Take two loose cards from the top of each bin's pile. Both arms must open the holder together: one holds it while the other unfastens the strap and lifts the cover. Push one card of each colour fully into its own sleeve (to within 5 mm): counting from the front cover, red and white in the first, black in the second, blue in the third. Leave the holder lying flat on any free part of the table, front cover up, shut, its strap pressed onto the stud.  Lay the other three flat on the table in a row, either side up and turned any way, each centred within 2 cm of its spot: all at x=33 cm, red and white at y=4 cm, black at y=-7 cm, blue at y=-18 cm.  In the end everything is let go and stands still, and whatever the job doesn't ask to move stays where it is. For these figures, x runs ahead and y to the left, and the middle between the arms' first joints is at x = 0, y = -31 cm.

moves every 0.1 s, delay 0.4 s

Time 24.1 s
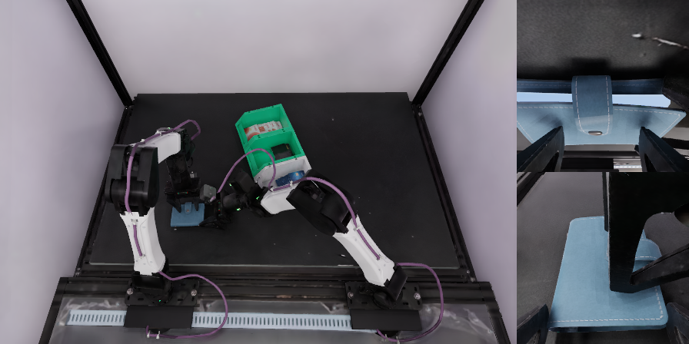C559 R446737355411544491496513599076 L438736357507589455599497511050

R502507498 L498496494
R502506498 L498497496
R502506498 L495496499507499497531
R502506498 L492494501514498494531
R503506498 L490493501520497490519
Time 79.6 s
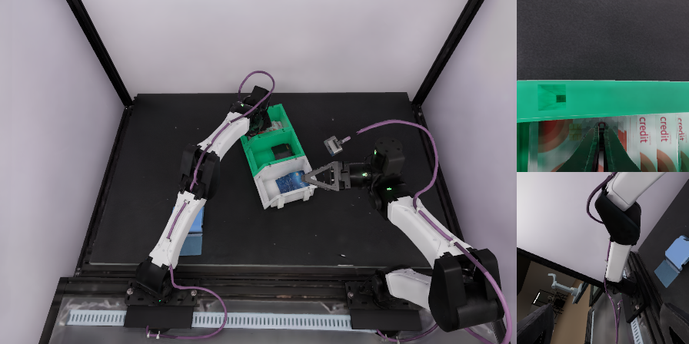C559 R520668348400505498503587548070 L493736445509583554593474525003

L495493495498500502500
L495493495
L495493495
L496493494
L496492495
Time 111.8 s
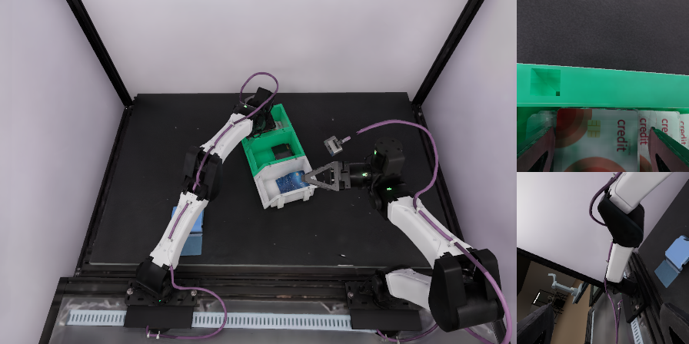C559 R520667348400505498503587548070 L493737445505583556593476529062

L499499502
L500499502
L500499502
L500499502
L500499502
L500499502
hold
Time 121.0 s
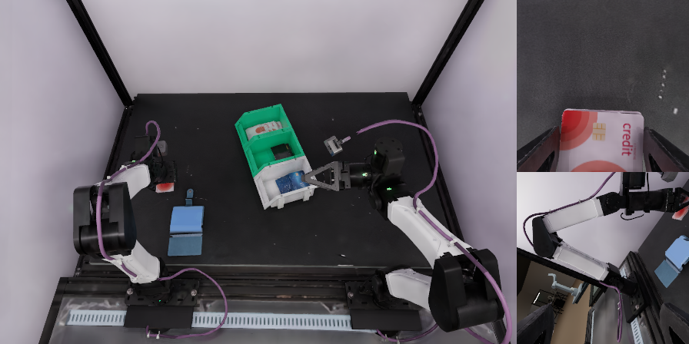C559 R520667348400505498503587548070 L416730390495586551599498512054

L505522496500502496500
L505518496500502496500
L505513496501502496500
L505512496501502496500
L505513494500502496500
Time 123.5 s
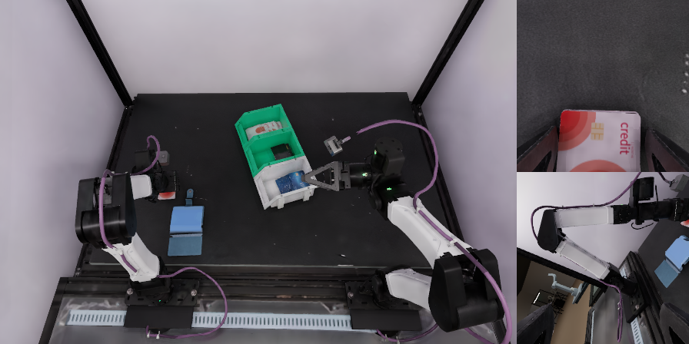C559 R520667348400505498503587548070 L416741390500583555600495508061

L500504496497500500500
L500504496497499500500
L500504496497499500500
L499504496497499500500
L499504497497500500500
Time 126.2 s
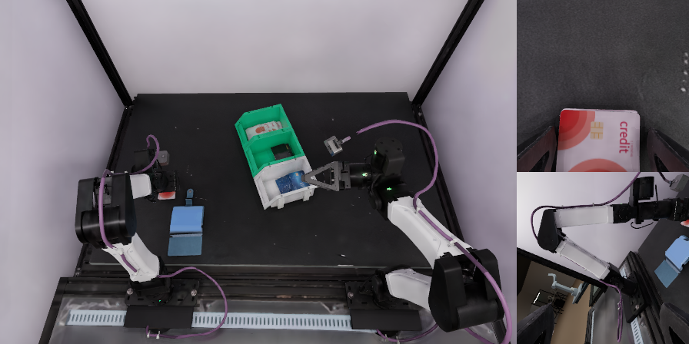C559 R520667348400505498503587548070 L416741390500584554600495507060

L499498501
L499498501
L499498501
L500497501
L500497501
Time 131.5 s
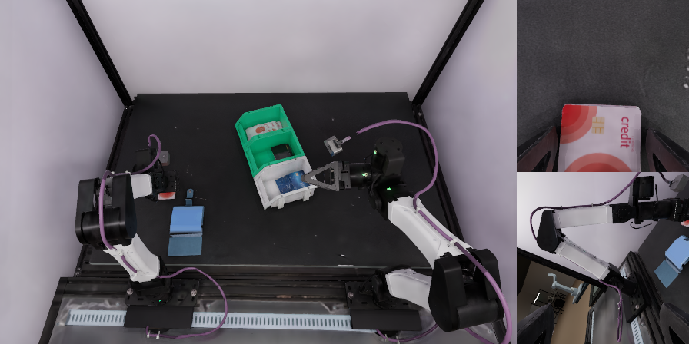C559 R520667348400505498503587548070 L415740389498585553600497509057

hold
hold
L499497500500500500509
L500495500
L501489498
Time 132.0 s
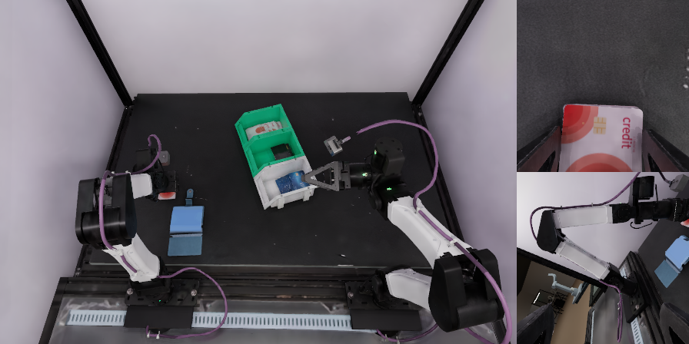C559 R520667348400505498503587548070 L415740389498585553600497509053

L503484497
L505479496
L507477495
L505485494
L502494494
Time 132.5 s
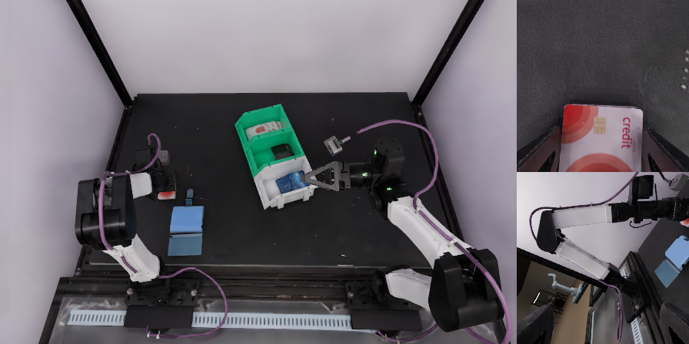C559 R520667348400505498503587548070 L415739389498585553600497509053

L500501495
L499504496497498500500
L499503497
L499502498
L499502499
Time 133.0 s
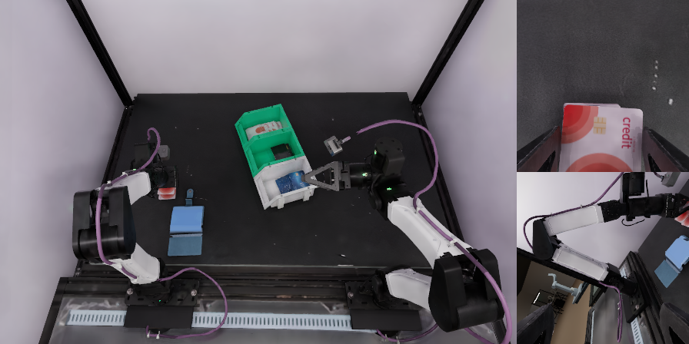C559 R520667348400505498503587548070 L418732388499584554600497507053

hold
hold
hold
L510485496500506499500
L520470492500512500500
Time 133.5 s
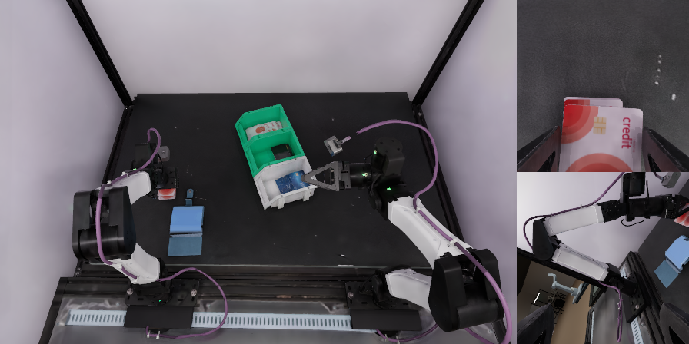C559 R520667348400505498503587548070 L417732388498585553600498508053

L531457488501516498500
L537450485502519496500
L541460482502516488500
L543472478501513482500
L546480476501510477500
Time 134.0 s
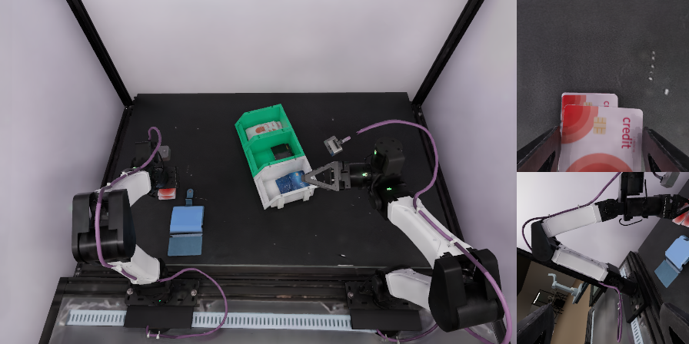C559 R520667348400505498503587548070 L420728387499585552600498505053

L549480477501509474500
L551480477502508471500
L551483475501508470500
L551486474500508470500
L551484476501507470500
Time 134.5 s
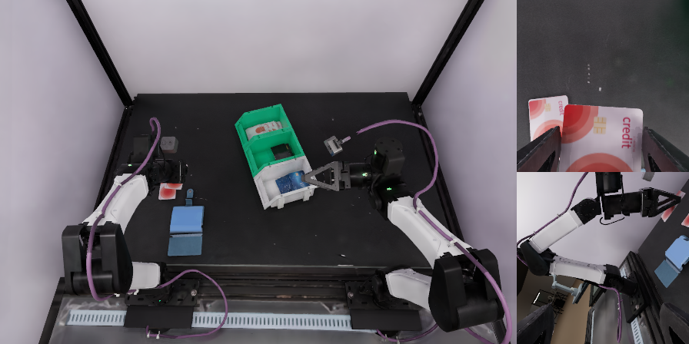C559 R520667348400505498503587548070 L433711383517579558598486490053

L551480480503507470500
L550477482504507469500
L549475483505507469500
L548474484505507470500
L548473484506507470500
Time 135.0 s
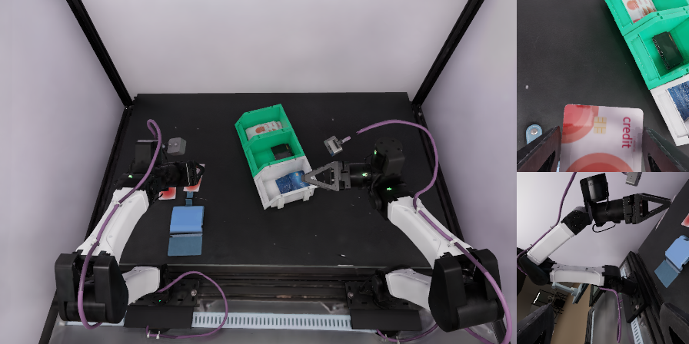C559 R520667348400505498503587548070 L450701376544568559589457483053

L547471485506506470500
L545470485507506470500
L544468486507506470500
L543466486508505470500
L541465487508504470500
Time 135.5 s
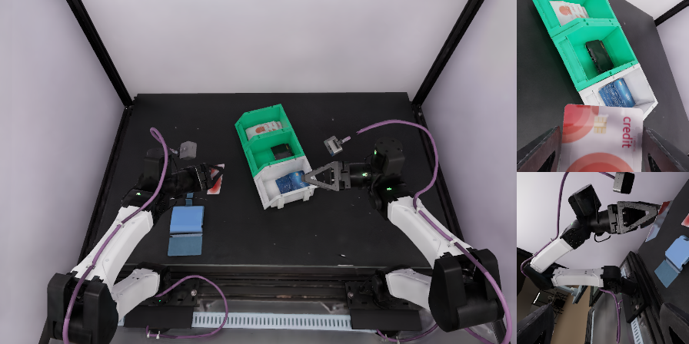C559 R520667348400505498503587548070 L467692370566547559570433476053

L539464488508503470500
L536464490508501470500
L534465491508500470500
L533463490509500470500
L531461490510499470500
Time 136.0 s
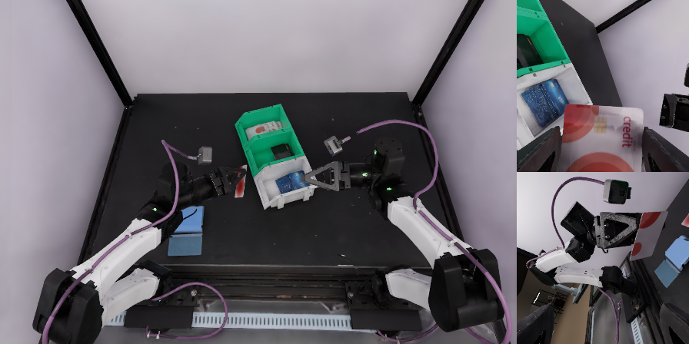C559 R520667348400505498503587548070 L485682363582520554542415468053

L529459489510499469500
L515466493509498476500
L501471497508497482500
L491474500507496487500
L490480501506496491500
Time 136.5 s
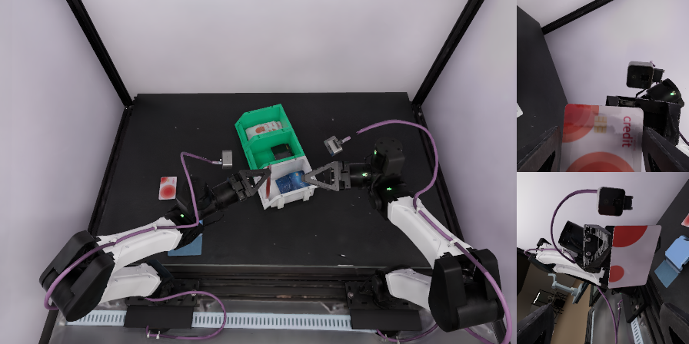C559 R520667348400505498503587548070 L503673357587493550514408463053

L492488500504497495500
L494493500503498496500
L495495499503499498500
L496498499
L497503499
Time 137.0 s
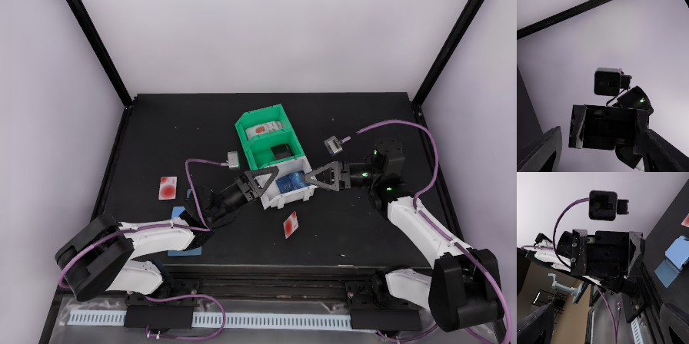C559 R520667348400505498503587548070 L507667356584477550500409459052

L498505500
L498505500
L499503501
hold
hold
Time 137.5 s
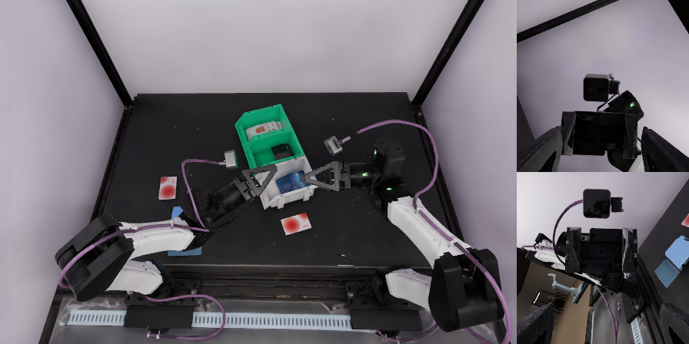C559 R520667348400505498503587548070 L506664356582473550497410457052

hold
hold
R500508500504496495492 L496502494495505501535
R500517499509491490492 L492503488490511502536
R501523498512488486495 L489504483485516502523
R503534493512485483500 L490507480482519503500
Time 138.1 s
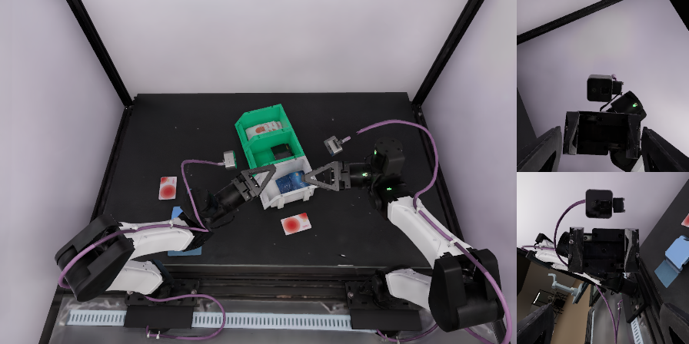C559 R520667348400505498503587548070 L505665356582473551497410457052

R504542487512482480500 L494515479478522505500
R505543483515480478500 L496522478476523507500
R506542481518478476500 L496523477475524507500
R507541478519476475500 L495521476474524506500
R508539477519475475500 L494519475474524506500
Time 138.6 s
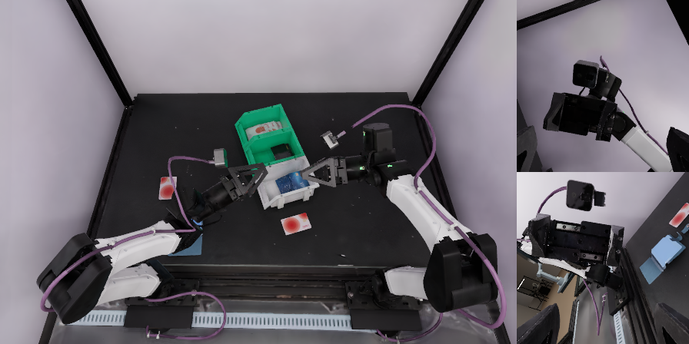C559 R520671352401515494508582557062 L499660353586475545492408462086

R507536476517476477500 L493517475474524505500
R507532480515479479500 L493514474475525505500
R506529486514481480500 L492511474475525505500
R505528491514482480500 L491509474476525504500
R505529494514483480500 L490505473477524504500
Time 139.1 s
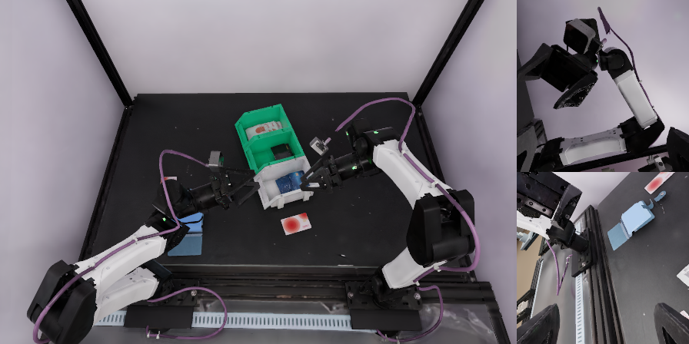C559 R521684351411541482515566574062 L494664346595486529491402485086

R505529495513484480500 L495501479482519503500
R505529496513484481500 L499499484487514502500
R505529499514484481500 L502498490492509501500
R505529501515484481500 L502497495494505501500
R505529502516485481500 L502496498496503501500
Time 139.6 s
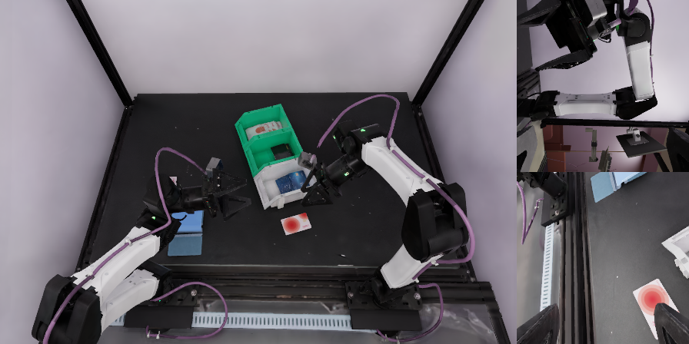C559 R522695347428565474511547588062 L490668339599494509493401510086

R505529502516485481500 L502496500496503501500
R505530501515485481500 L502495500497502500500
R507532500514485480500 L501495501
R508534499513485480500 L501499501
R509535499514485479500
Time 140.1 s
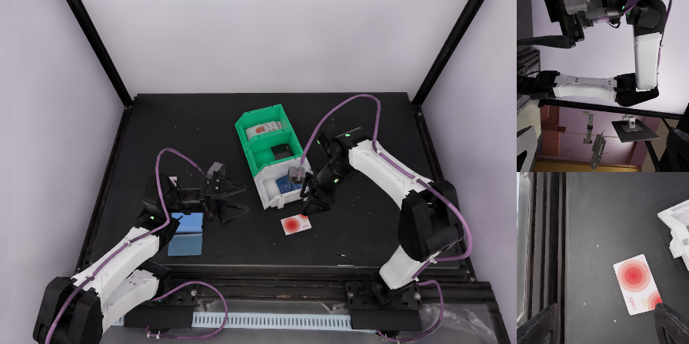C559 R523705346450583476502529596062 L489669336600496501496402517086

R509534499513486480500
R509530500512488482500
R508525501510490484500
R508518502507493489500
R507516500505494490500
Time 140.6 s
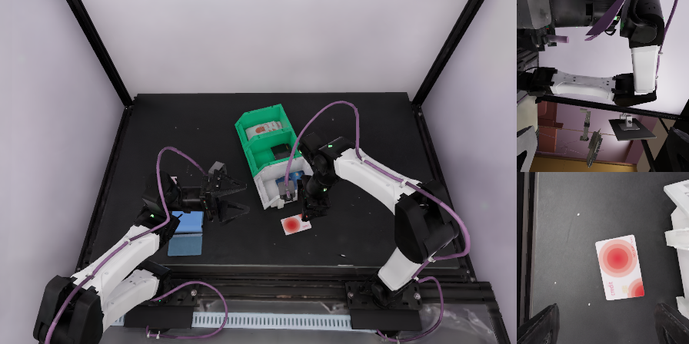C559 R524715346472595485489512599062 L490668336600496500496402520086

R507516499504494491500
R506517497504494490500
R505518495504493490500
R506517496504493489500
R506514496503494491500
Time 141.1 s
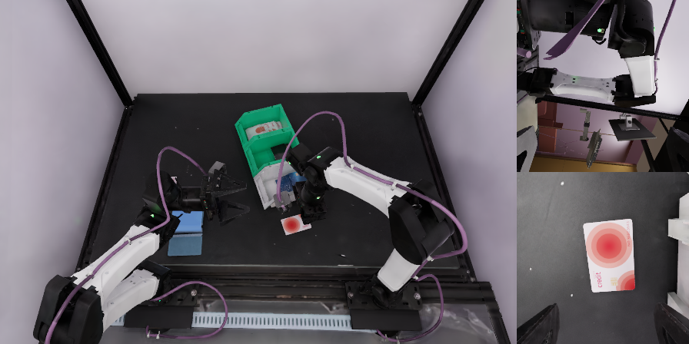C559 R525721347486599495480502598062 L490668336600496500496402520086

R506511497501496493500
R506509496500498495500
R505507496499498496500
R505507495499498496500
R505507494498498496500
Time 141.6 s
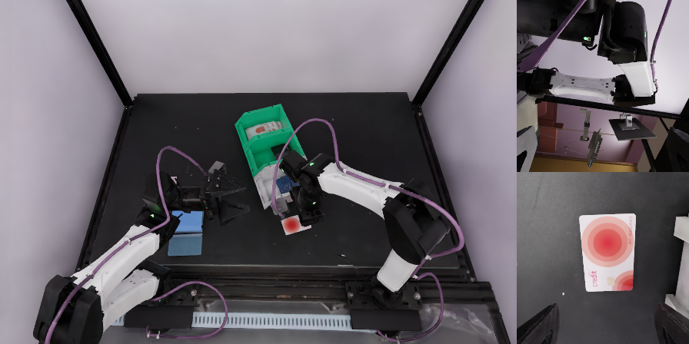C559 R526724347494600501474498597062 L490668336600496499496402520086

R504506494498498496500
R503504496498499497500
R502502497
hold
hold
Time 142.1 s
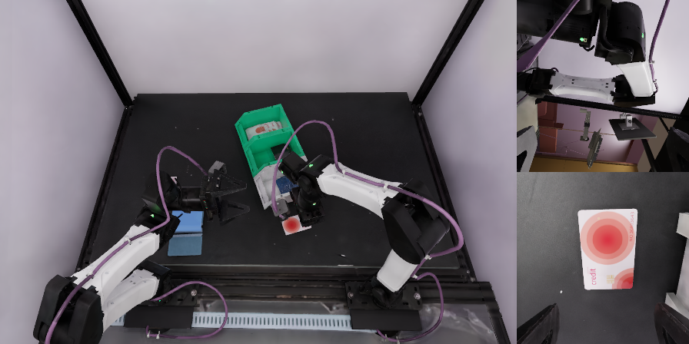C559 R526725347496600502473497596062 L490668336600496499496402519086

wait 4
R499510500
R497518502
R496521503
R493522505
R491517508503501503500
R490514508503501503500
R491512508503501503500
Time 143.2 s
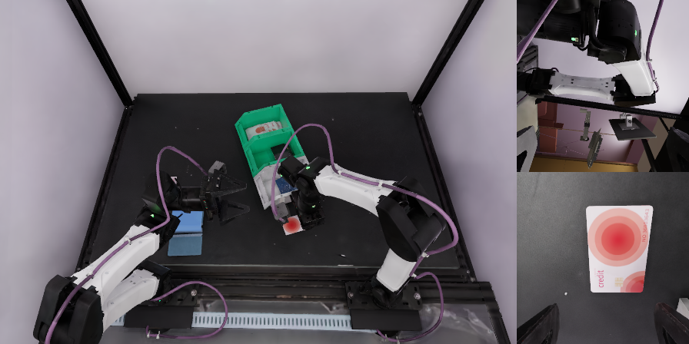C559 R528729345500600499472501596062 L490668336600496499496402519086

R492511507503501503500
R493508506503501503500
R494508505502501502500
R494508506502501502500
R495510505
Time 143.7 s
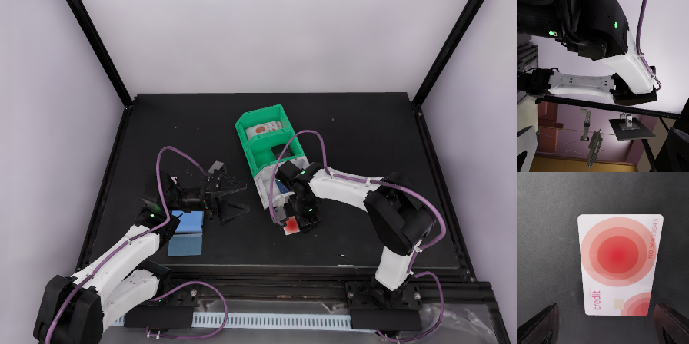C559 R526735346500600499471501596062 L490668336600496499496402519086

R496508504502501502500
R496505504502501502500
R496502504502501502500
R495501505502501502500
R496501504502501502500
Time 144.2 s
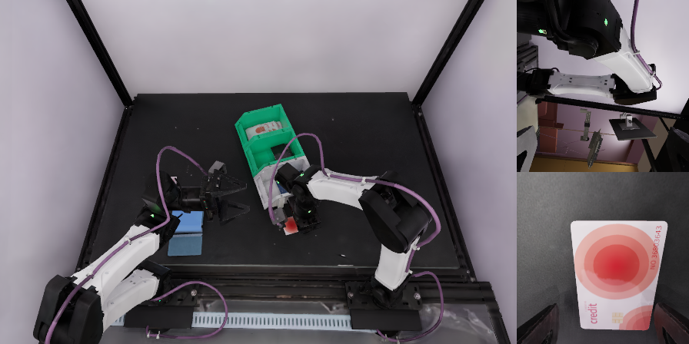C559 R526739346500600499471501596062 L490668336600496499496402519086

R496501504
R497501503
R497500502
R498500501
hold
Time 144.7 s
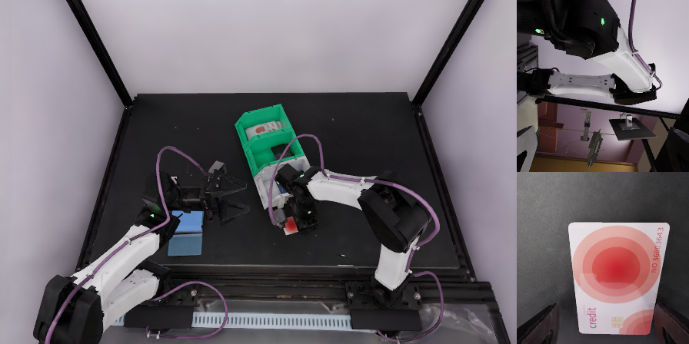C559 R526739346499600499471500596062 L490668336600496499496402519086

hold
hold
hold
R500502500
R500504501
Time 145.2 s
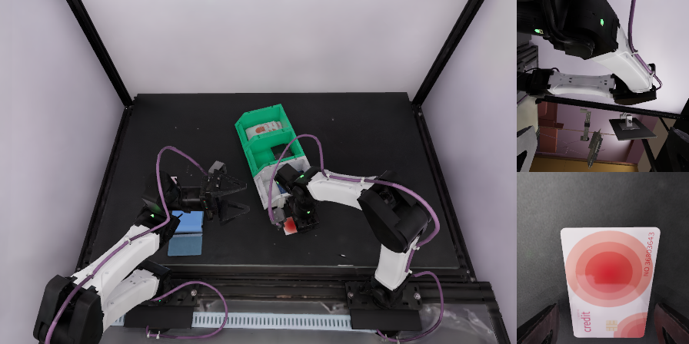C559 R525739347498600501471499596062 L490668336600496499496402519086

R500505501
R500506502
R500504501
R500502501
R500502501
R500502501
